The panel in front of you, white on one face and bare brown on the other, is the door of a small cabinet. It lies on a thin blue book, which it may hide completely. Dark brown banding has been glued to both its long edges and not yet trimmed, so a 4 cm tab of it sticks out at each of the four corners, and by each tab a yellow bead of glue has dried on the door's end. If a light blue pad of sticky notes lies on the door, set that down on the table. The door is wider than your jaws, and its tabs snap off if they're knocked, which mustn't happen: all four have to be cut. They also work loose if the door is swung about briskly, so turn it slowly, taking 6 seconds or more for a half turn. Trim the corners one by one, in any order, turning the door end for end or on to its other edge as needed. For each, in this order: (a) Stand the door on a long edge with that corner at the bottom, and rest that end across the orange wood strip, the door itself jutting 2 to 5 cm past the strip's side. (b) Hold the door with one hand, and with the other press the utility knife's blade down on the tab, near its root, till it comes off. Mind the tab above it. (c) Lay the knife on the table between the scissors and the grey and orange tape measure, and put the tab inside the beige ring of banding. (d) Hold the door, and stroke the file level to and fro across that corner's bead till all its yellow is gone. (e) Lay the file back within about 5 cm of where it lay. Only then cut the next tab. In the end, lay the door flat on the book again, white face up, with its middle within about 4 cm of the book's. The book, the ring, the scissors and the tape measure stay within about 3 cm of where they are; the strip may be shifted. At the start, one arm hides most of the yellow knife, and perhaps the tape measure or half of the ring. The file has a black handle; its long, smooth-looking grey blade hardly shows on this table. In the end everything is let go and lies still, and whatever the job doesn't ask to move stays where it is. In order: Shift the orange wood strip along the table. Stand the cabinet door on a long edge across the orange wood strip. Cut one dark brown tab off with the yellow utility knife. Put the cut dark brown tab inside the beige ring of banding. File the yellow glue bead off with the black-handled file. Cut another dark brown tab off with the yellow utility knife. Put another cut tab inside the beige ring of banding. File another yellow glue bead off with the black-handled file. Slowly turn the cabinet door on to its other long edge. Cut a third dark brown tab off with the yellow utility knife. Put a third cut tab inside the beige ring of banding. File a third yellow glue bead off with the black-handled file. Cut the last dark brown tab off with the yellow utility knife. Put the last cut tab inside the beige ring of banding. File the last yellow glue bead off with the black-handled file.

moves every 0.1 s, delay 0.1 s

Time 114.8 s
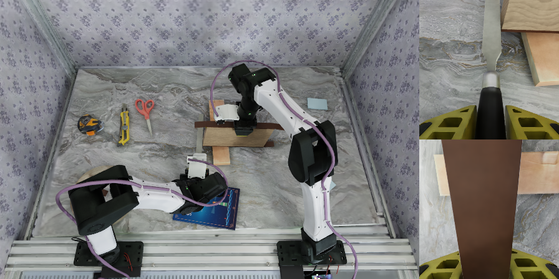C561 R534712381486599501496499600022 L498731353501561579600502497020

R497508496 L527500495498504499490
R497508496 L524498500498505497490
R497508496499497499490 L523498504498506496490
R496508496499497499490 L523497508498507495490
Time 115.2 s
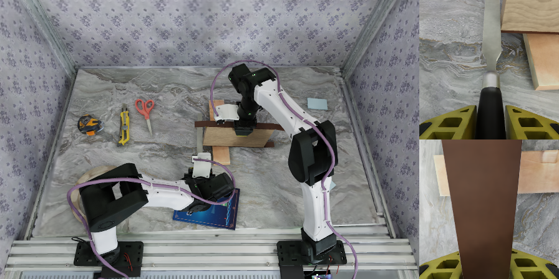C561 R534712380486599501498499600022 L499732355495561579600507501020

R496508496499497499490 L522497511498507495490
R496507496499497499490 L522496513498507495490
R496508496499497499490 L522496513499507495490
R496507496499496499490 L517497511499507494490
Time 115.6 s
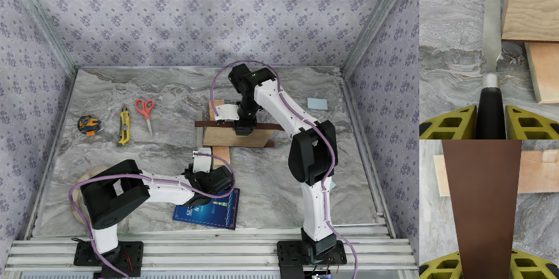C561 R534712380486599501498499600022 L499732359495562579600507501020

R496508496499496499490 L512498508499507494490
R496508496499496499490 L505500499499507494490
R496508496499497499490 L499502490500507495490
R496508496499497499490 L499503474499507496490
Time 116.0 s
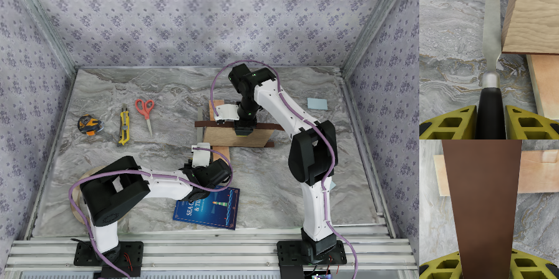C561 R534712381486599501498499600022 L499732362497562578600505500020

R496508496499497499490 L499500463499506497490
R496508496499497499490 L506495464500504498490
R496508496499497499490 L509494469
R496508496499497499490 L508495483
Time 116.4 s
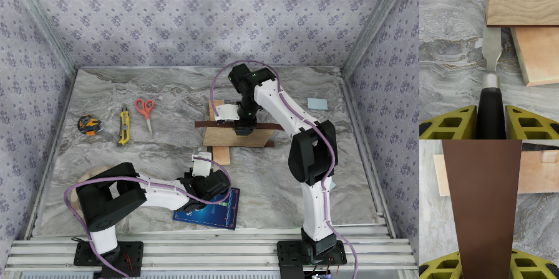C561 R534712381486599501497499600022 L501734354505563577600501492020

R496508496499497499490 L512493491
R496507496499497499490 L511493500
R496508496 L510494505
R496508496 L507494509
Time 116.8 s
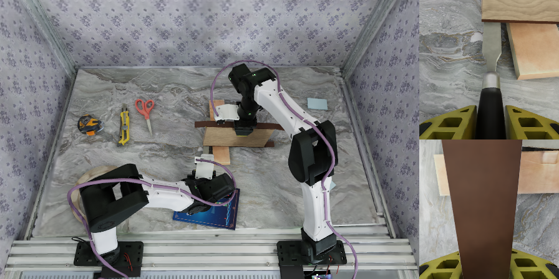C561 R534712381486599501497499600022 L503733352503564577600501495020

R496508496 L506493513
R496508496 L506493516
R496508496 L506492518503502500490
R496508496 L504492518503502499490
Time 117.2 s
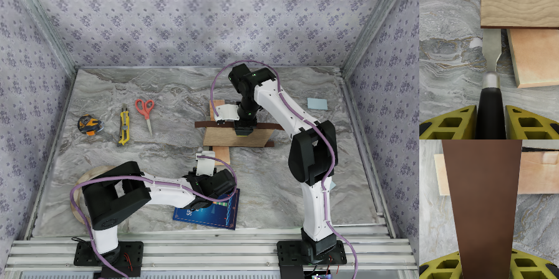C561 R534712381486599501497499600022 L504733356502565576600502495020

R496508496 L502492517503502499490
R496508496 L493491512503501499490
R496508496 L484491508504501499490
R496508496 L472490505504500499490
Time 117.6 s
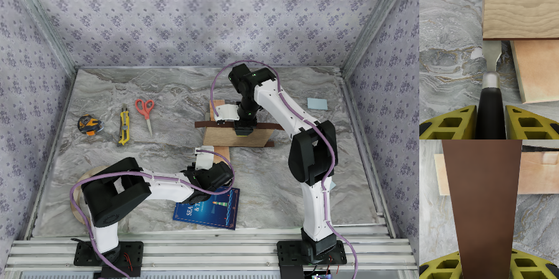C561 R534712381486599501497499600022 L502734360504565576600502493020

R496508496 L461488503504500499490
R496507496 L456483506
R497506497 L457480509
R497506497 L466482508
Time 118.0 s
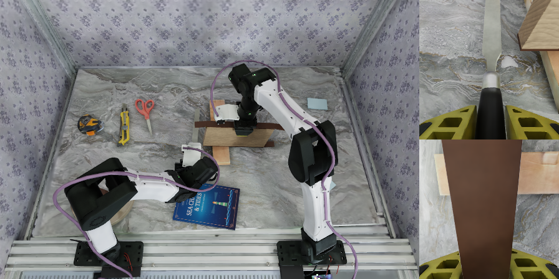C561 R534712381486599501497499600022 L490730364503563577600501496020

R497505497 L475485510
R497505498 L483488511500503501490
R497505498 L486490512499503501490
R497505498 L489489510
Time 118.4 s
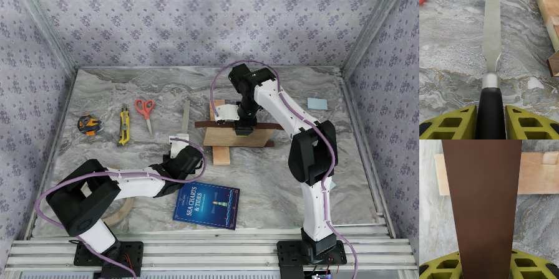C561 R534712381486599501497499600022 L483727368503563578600501496020

R497504498 L494487509
R497504498 L498486506502503499490
R497504499 L500485506502502499490
R497504499 L500485506
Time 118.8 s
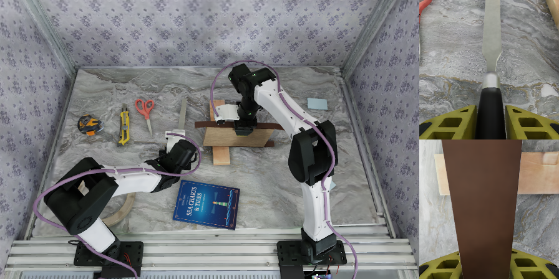C561 R534712381486599501496499600022 L481727371503564576600503494020

R498503499 L500483508502501498490
R498503499 L498484508
R498503499 L497486507
R498503499 L498488504
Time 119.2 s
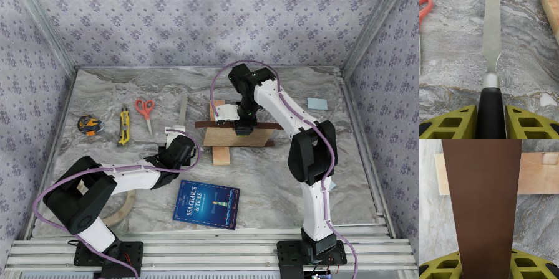C561 R534712381486599501496499600022 L480725375504564577600501494020

R498503499 L499490501
R498503499 L499491499
R498503499 L499493498
R498503499 L498493498
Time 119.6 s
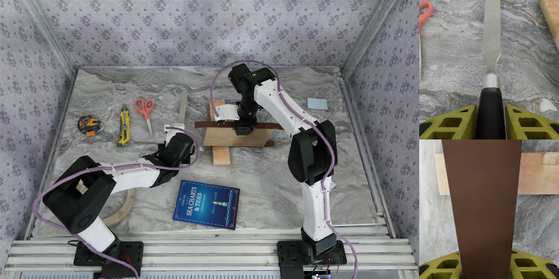C561 R534712381486599501496499600022 L480724375504563577600501493020

R498503499 L498492498
R498503499 L498493498
R498503499 L499494499
R498503499 L499498499
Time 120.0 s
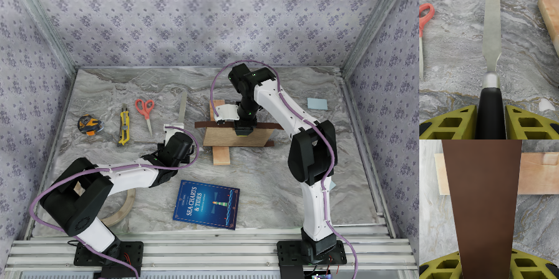C561 R534712381486599501496499600022 L480723375505563578600501493020

R498503499
R498503499
R498503499
R498503499
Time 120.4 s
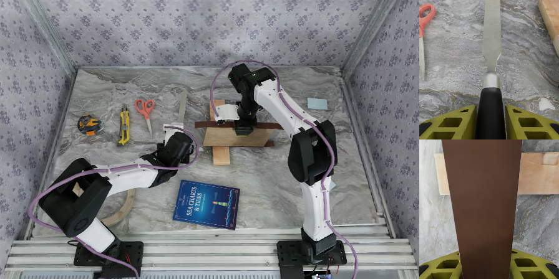C561 R534712381486599501496499600022 L480723375505563577600501493020

R498503499
R497504499 L504502494
R497504498 L508504489
R497505497 L514513479
R497506497 L518522471
R497506497 L515528469500497501490
R496507496 L511533468501494501490
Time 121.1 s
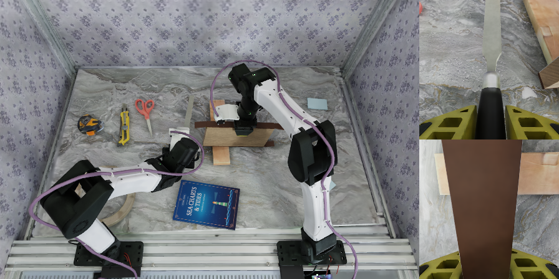C561 R534712381486599501496499600022 L487724368509563577599500488020

R496508495 L510535469501493502490
R496508495 L509528469501493501490
R496507495 L508520471502493501490
R496508495 L504514473502492501490
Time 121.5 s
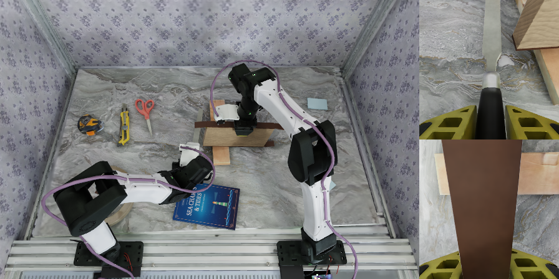C561 R534712381486599501496499600022 L494730359511563577599498488020

R496508495 L502516473501492504490
R496508495 L503516475500493505490
R496508495 L509514478500495505490
R496508495 L517512485500496504490
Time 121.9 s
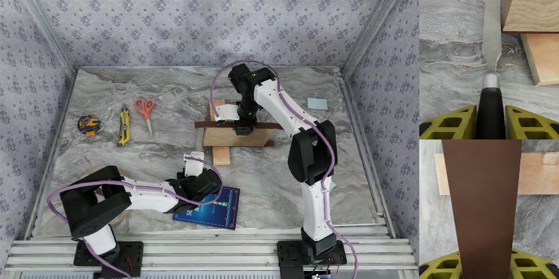C561 R534712381486599501496499600022 L497731353506562578600499493020

R496508495 L525511489500498503490
R496508495 L527510494
R496508495 L529508497498503500490
R496508496 L526507501498504498490
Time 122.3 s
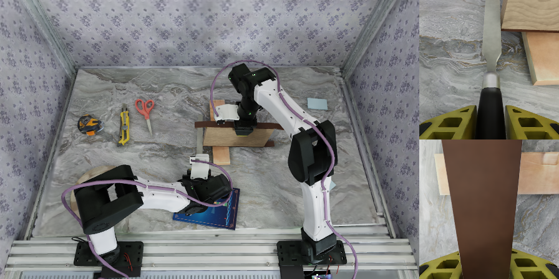C561 R534712381486599501496499600022 L499731353498561579600504499020

R496508496 L525507505498505497490
R496508496 L524506509498506496490
R496508496 L524506513498506495490
R496508496 L523506514499507496490
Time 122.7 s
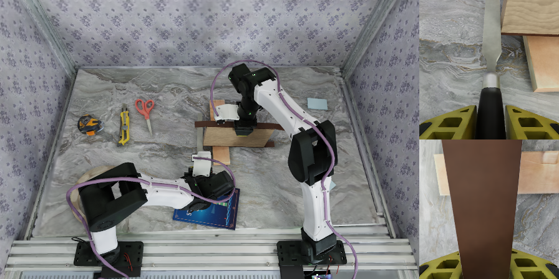C561 R534712381486599501497499600022 L499731355496561579600506501020

R496508496 L523506515499507496490
R496508495499497499490 L519507513499507496490
R496508496499497499490 L515507511499506495490
R496508496499497499490 L508509503500506496490
